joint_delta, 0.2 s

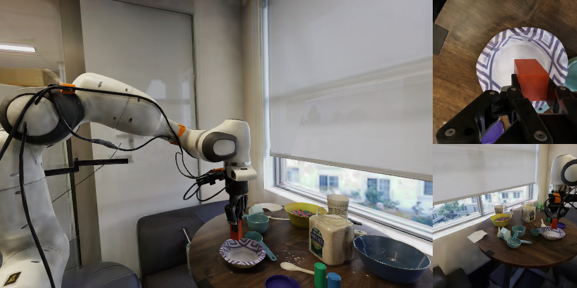R joints 0 -6 2 -120 0 114 58, 518 20 117, -1 2 -100, 82 57 0, 30. Camera 166 -554 439, 44 89 -7, 89 -45 -3

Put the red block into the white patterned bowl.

R498497503481493518545470
